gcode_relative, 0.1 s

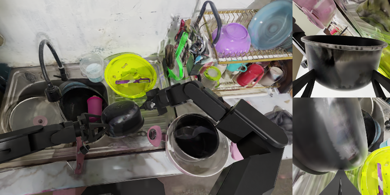R 413 -142 126, 5 76 -65, 90 25 36, 0. L 369 9 124, 22 -95 -20, 65 30 -70, 87. Camera 119 -74 823, 43 -12 -89, -14 -99 7

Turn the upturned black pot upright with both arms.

T1 G91 G1 X1.5 Y-2.5 Z2.0 A0.0 B-0.2 C-0.1 S0.0
T2 G91 G1 X-0.2 Y-3.4 Z1.4 A-1.8 B3.5 C1.0 S86.1
